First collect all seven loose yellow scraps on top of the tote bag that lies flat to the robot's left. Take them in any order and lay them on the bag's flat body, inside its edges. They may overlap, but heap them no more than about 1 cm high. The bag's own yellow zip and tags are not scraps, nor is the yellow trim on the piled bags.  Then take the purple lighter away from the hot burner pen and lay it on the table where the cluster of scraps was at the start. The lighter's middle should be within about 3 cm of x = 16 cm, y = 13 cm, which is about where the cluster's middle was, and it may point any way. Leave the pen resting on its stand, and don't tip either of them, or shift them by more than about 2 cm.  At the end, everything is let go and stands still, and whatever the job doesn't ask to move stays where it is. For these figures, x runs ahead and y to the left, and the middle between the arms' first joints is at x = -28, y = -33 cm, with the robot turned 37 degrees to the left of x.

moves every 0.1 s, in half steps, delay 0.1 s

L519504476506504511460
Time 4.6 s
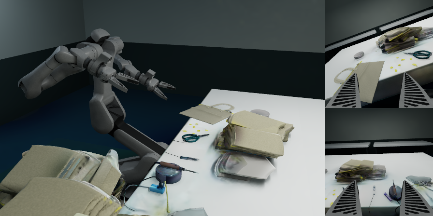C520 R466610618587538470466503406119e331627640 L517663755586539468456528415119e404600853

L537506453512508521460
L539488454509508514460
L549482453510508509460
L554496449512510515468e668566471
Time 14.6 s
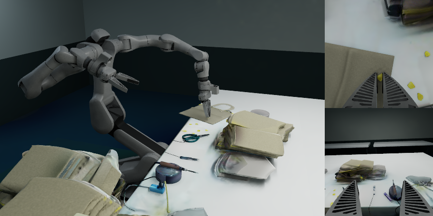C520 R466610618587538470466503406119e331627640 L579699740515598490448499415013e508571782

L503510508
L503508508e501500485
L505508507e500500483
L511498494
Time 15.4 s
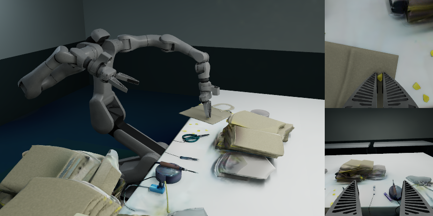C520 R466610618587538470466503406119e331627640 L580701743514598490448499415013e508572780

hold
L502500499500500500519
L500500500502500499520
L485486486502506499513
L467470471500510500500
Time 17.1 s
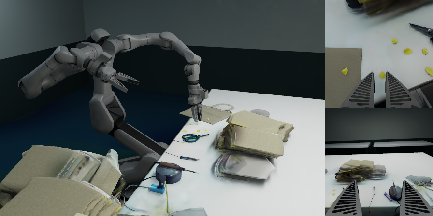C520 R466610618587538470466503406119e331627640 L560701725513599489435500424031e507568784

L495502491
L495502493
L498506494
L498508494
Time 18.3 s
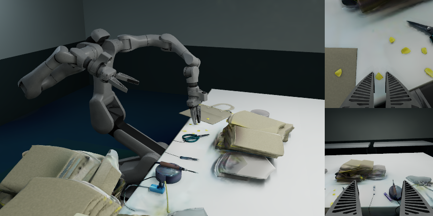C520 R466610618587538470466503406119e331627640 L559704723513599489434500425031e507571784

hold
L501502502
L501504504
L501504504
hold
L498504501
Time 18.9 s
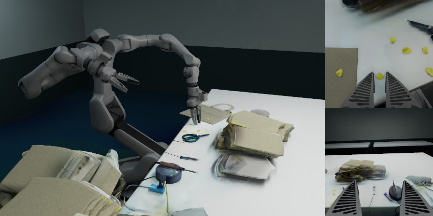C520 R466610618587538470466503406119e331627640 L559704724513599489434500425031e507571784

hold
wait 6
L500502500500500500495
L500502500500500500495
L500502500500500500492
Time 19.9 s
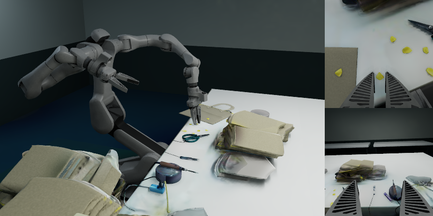C520 R466610618587538470466503406119e331627640 L559705724513599489434500425028e507571784

L500500500500500500492
L500500500500500500492
L500500500500500500492
L500500500500500500492
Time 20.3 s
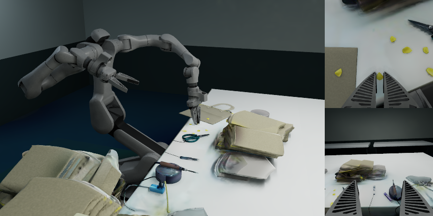C520 R466610618587538470466503406119e331627640 L559705724513599489434500425018e507571784

L500500500500500500495
L512480515500500500495
L522460533500500500506
L535462551
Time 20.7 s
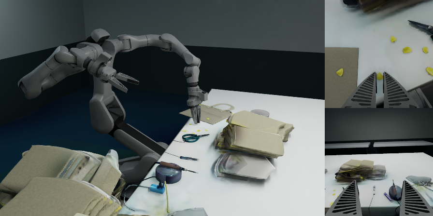C520 R466610618587538470466503406119e331627640 L560703725512599488434499425018e507570785

L540476560
L539484563
L523490541
L520498533
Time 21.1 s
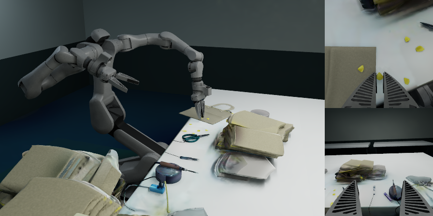C520 R466610618587538470466503406119e331627640 L567698735513598488434500425018e506568789

L522502537
L520504539
L515504531
L513504525
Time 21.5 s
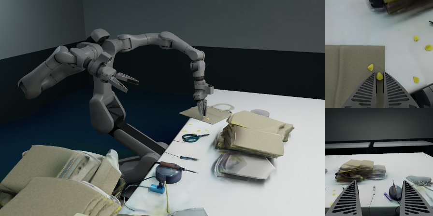C520 R466610618587538470466503406119e331627640 L571698742513598488434500425018e506568790

L509502518
L505506515
L503510514
L502510512
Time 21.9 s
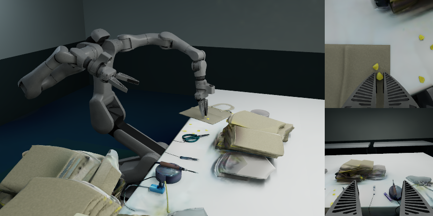C520 R466610618587538470466503406119e331627640 L573699745513598488434500425018e506568790

L505508509
L505508509
L505508509
L505508507
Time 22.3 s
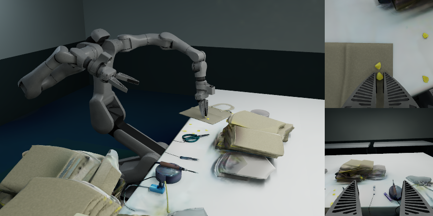C520 R466610618587538470466503406119e331627640 L574701747513599488434500425018e506569790

L501504504
hold
hold
hold
L500500500500500500514
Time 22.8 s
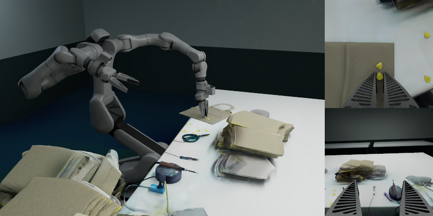C520 R466610618587538470466503406119e331627640 L574701747513599488434500425018e506569790

L500498500500500500510
L481484483500496500505
L464470464500490500500
L453472451500490500500
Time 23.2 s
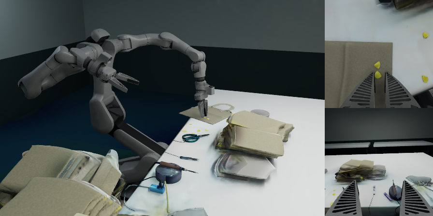C520 R466610618587538470466503406119e331627640 L572700745513599489436500423027e506569791

L451486452500492500500
L452490447499492498500
L473492467
L472498468497496499500
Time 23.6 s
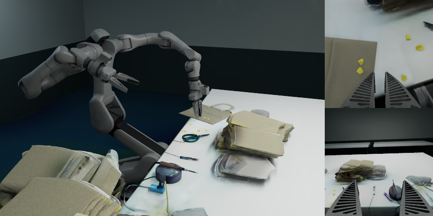C520 R466610618587538470466503406119e331627640 L562697735514599490441501419027e505567793

L462504458498494501500
L459506455500494500500
L467506467
L472510474500496500500e502514499
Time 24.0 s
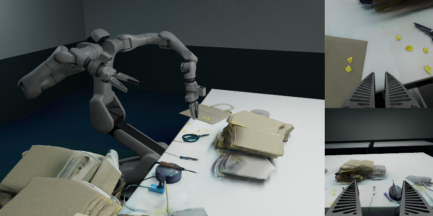C520 R466610618587538470466503406119e331627640 L556698728515598491444501417027e505568793

L477514478499494503500e504516499
L478516480
L484512484500496500500
L486508484
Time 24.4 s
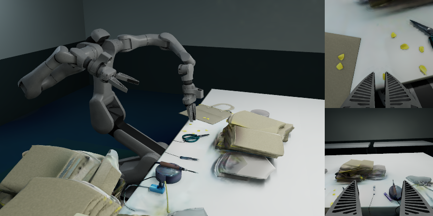C520 R466610618587538470466503406119e331627640 L551701725515598491447501415027e506570792

L490504489
L491506493
L494508494
L494510494e500492487
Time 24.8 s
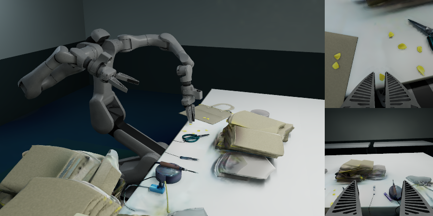C520 R466610618587538470466503406119e331627640 L550702723515598491447501415027e506570791

L494510496e502490487
L500500487
L499500490
L496500495
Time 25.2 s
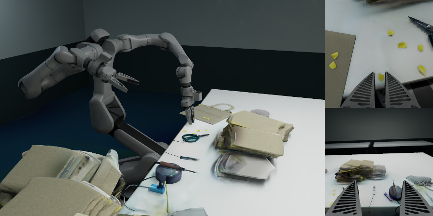C520 R466610618587538470466503406119e331627640 L550704723516598491447501415027e506570789

L497500497
L497500497
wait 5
L498502501
L496506501
L496506501
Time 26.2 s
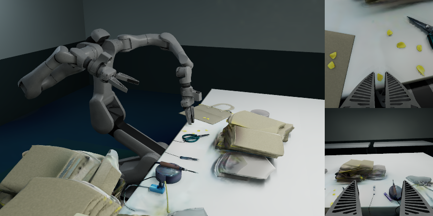C520 R466610618587538470466503406119e331627640 L549704722515598491447500415027e506570789

L499504503
L501502504
L501502504
L503504503
L503504501e499492492
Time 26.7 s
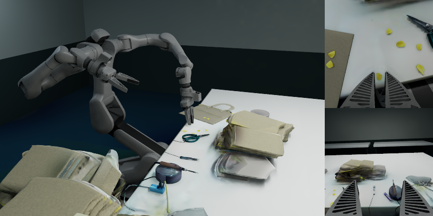C520 R466610618587538470466503406119e331627640 L548704722515598491447500415027e506570789

Le500490494
L504498501
hold
hold
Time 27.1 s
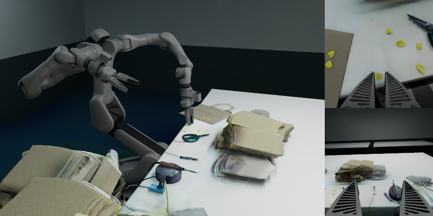C520 R466610618587538470466503406119e331627640 L548705722515599491447500415027e506569789

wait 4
L503500501500498500495
L503500501500498500495
L503500501500500500492
L503500501500500500492
L503500501500500500492
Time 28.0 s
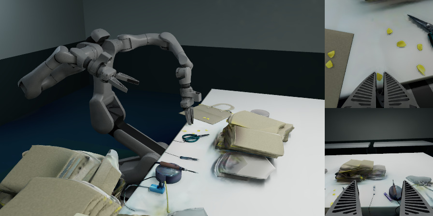C520 R466610618587538470466503406119e331627640 L549705722515598491448500415017e506569789

L500500500500500500494
L500500500500500500495
L500500500500500500495
L498500501500500500495
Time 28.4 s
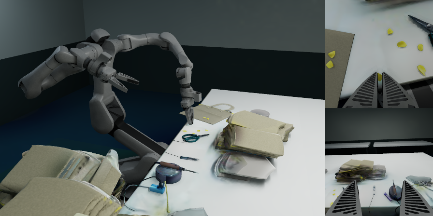C520 R466610618587538470466503406119e331627640 L549705723515598491448500415011e506569789

L508482516500500500495
L520464531500500500506
L531466546
L540476558
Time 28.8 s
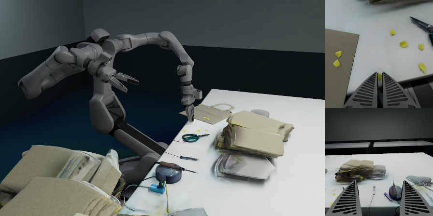C520 R466610618587538470466503406119e331627640 L551701727514599491447500415011e506567791

L538482561
L540488560
L542494564
L536498561e494514532
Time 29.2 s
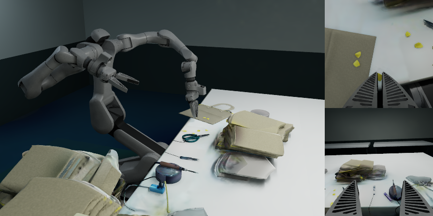C520 R466610618587538470466503406119e331627640 L559698740515598491447500415011e504566797

L522498537e495514523
L511510532
L516508533
L520504531
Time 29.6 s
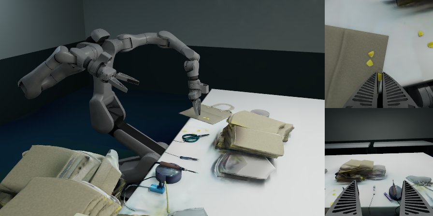C520 R466610618587538470466503406119e331627640 L563699747515598491447500415011e503568800

L516504526
L514502521
L508500512
L507504508
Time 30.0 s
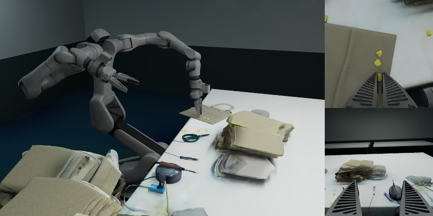C520 R466610618587538470466503406119e331627640 L566699751515599491448500415011e503568802

L507506508
L505506509
L505506507
L505506509
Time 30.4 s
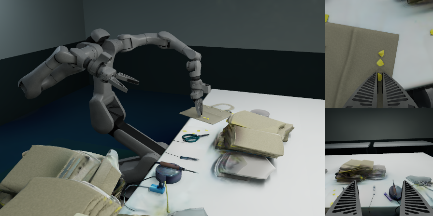C520 R466610618587538470466503406119e331627640 L567701753515599491448500415011e503569802

L507506508
L505504507
L501502504
hold
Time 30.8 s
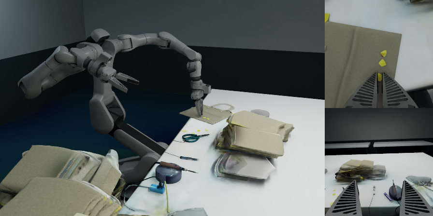C520 R466610618587538470466503406119e331627640 L568702754515598491448500415011e503569802

hold
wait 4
L502498499500500500518
L502498499500500500518
L503486473499502498511
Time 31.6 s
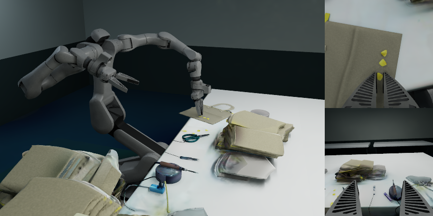C520 R466610618587538470466503406119e331627640 L568702754515598491448500415022e503569801

L505474447499504496500
L504474428497504497500
L507482423
L510488426497502497500
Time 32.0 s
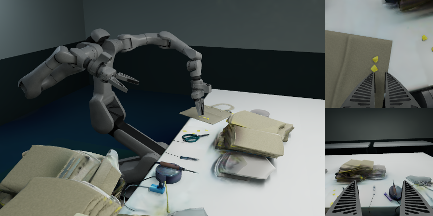C520 R466610618587538470466503406119e331627640 L568698745516598490446500416027e504568797

L508494425
L505498424499504498500
L506500426e509518454
L505502424497502499500e510522456
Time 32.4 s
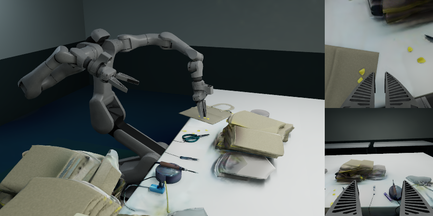C520 R466610618587538470466503406119e331627640 L571696729518598488444500417027e506569787

L496516434500502500500
L499510430
L503508425497502499500
L503510429497504499500
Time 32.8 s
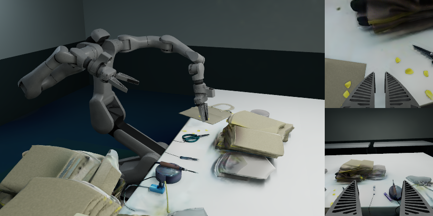C520 R466610618587538470466503406119e331627640 L572697716519597488443501418027e508572777

L501510438
L501506455499502498500
L499510466e499514479
L503510471499502498500
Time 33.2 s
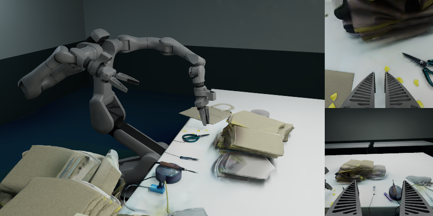C520 R466610618587538470466503406119e331627640 L572699705519597486442500419027e507574767

L500516481
L499512479
L498508484499502498500
L497506491e499502498
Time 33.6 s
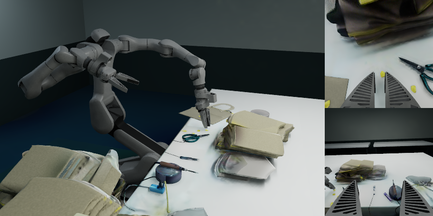C520 R466610618587538470466503406119e331627640 L573701701520597485441500419027e507577763

L502506495
L503506497
L502508493
L502512495
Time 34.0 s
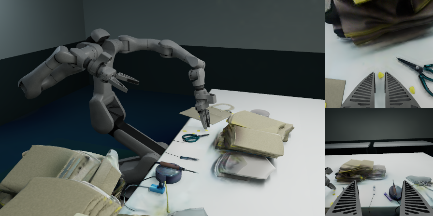C520 R466610618587538470466503406119e331627640 L572702699520597485440500420027e507577762

L502510495
L501506497
L502504499
hold
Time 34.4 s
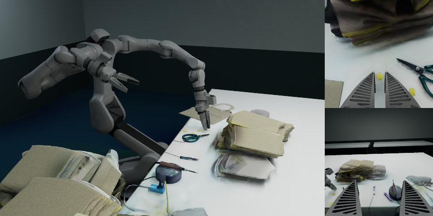C520 R466610618587538470466503406119e331627640 L572703698520597485440500420027e506578761

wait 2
L502504499
L499506498
L499506498
L499504498
L500504500
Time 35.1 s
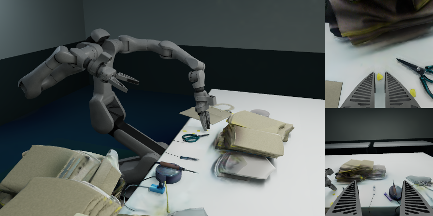C520 R466610618587538470466503406119e331627640 L572704698521597485440500420027e506579761

hold
hold
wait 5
L500502500500500500495
L500502500500500500495
